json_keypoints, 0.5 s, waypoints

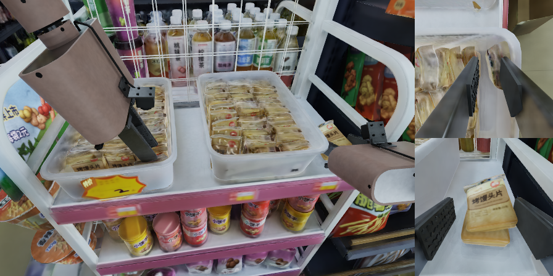R 706 -221 39, 64 64 -43, 71 -71 0, 63. L 423 11 91, 25 -22 -94, -68 -73 -1, 22. Camera 275 -234 345, 59 48 -65, 63 -78 0
{"right": {"points": [628.7, -297.8, 90.6, 676.3, -192.2, 38.8, 734.7, -250.7, 39.1]}, "left": {"points": [393.1, 38.0, 203.8, 408.7, -4.0, 90.6, 437.3, 26.8, 90.9]}}

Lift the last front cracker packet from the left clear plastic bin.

{"right": {"points": [628.9, -297.9, 90.8, 675.9, -191.8, 38.9, 735.1, -251.1, 39.0]}, "left": {"points": [391.0, 35.5, 197.7, 408.5, -4.5, 84.4, 433.8, 22.7, 84.8]}}
